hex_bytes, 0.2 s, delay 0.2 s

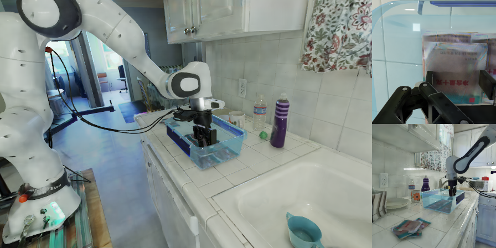R 53 391 649, 4 98 -21, -46 20 87, 64. Camera 438, -3 38 92, 100 7 0

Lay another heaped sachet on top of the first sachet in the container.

8058058447FF7FC812616
